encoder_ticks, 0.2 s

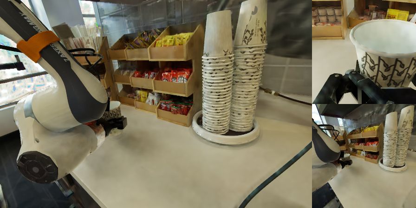R joints -39 2 11 -158 110 113 19, 475 -17 72, 77 57 -27, 59 -80 -1, 72. Camera 206 -510 342, 67 63 -39, 65 -75 -11
1608,2075,2178,249,3302,3339,2263,72

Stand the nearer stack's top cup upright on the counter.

1614,2117,2182,274,3336,3348,2234,72
